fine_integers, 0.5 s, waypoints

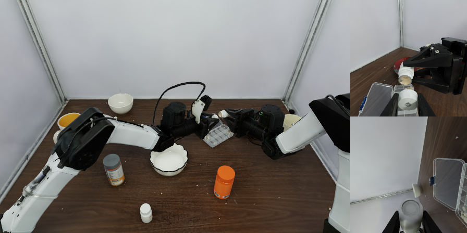R 462 -204 125, 81 57 -15, -20 3 -98, 28. L 433 -145 126, 51 -86 -11, -86 -51 2, 24. Camera -193 -8 648, 78 1 -63, 1 -100 0
46249,-20359,12517,-15004,9115,-6068,2818,43312,-14492,12636,16996,-9445,14988,2439

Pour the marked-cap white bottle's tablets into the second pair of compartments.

46419,-20713,12235,-14967,9273,-6035,0,43469,-14370,12532,17035,-9504,14973,0
